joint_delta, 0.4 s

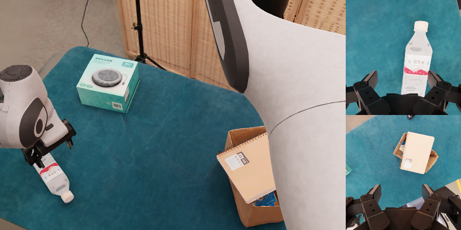R joints 15 4 7 -80 0 84 3, 527 -41 522, 0 1 -100, -43 -90 0, 70. L joints 6 -6 19 -159 3 152 88, 344 404 106, -2 -2 -100, -94 35 1, 85. Camera -1 -119 1001, 55 25 -80, 42 -91 0

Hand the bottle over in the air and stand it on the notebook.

R500500500500500500500501 L515520528493504536579501
